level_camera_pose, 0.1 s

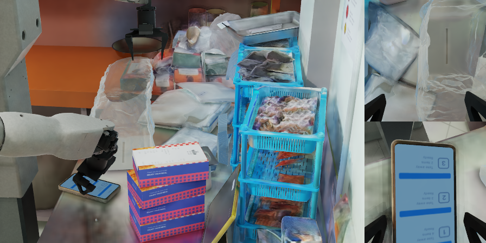R -270 899 1439, -29 88 37, 42 -23 88, 89. L -112 617 1734, 1 96 -27, -100 0 -5, 89. Camera 938, 0 44 90, 100 0 0
R433725610471588537542477588089 L472654684501596473400500495089

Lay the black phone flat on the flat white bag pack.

R433725610472588538542476587089 L472654684502596473400500495089
